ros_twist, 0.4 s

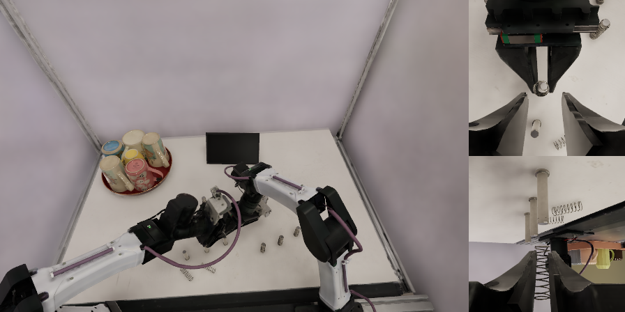R 247 -15 94, -26 42 -87, -86 -51 2, 14. L 233 3 137, 38 -70 -60, -87 -49 2, 36. Camera -105 -46 859, 66 -1 -75, -5 -100 -3

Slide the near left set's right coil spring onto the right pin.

right_twist: {linear: {x: -0.001, y: 0.000, z: 0.000}, angular: {x: 0.00, y: 0.01, z: -0.01}}
right_gripper: {position: 0.000}
left_twist: {linear: {x: 0.001, y: 0.001, z: 0.002}, angular: {x: 0.01, y: 0.00, z: 0.00}}
left_gripper: {position: 0.036}
